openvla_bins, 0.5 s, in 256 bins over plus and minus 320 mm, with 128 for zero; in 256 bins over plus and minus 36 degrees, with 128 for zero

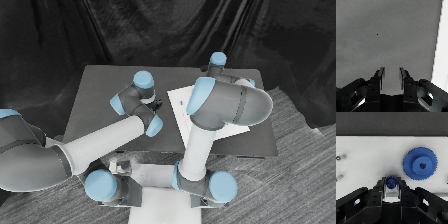R 252 -130 1198, 2 45 89, 96 -24 10, 20. L -91 1 1022, 2 45 89, 96 -25 11, 27. Camera 1046, -2 -46 -89

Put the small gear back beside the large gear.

128 128 128 128 128 128 0 128 128 128 128 128 128 81
